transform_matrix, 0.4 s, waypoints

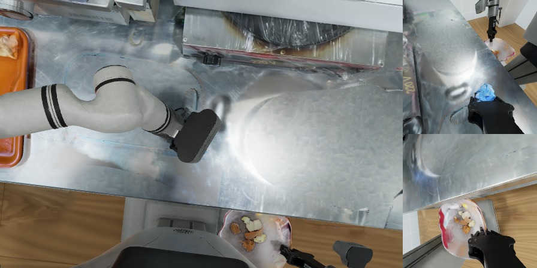R -25 -286 -61, 9 49 -87, -14 -86 -50, 4. L 249 2 55, -18 -37 -91, -90 43 0, 37. Camera 278 15 808, -2 -4 -100, 12 -99 4
right matrix: 0.986 -0.137 0.092 -0.025 -0.165 -0.856 0.490 -0.286 0.012 -0.498 -0.867 -0.061; gripper: 0.004
left matrix: -0.396 -0.901 -0.177 0.249 -0.823 0.434 -0.367 0.002 0.408 0.000 -0.913 0.055; gripper: 0.037

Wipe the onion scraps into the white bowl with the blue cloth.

right matrix: 0.984 -0.154 0.089 -0.061 -0.178 -0.855 0.486 -0.310 0.001 -0.494 -0.869 -0.038; gripper: 0.000
left matrix: -0.395 -0.901 -0.178 0.249 -0.824 0.433 -0.366 0.002 0.407 0.002 -0.913 0.031; gripper: 0.000
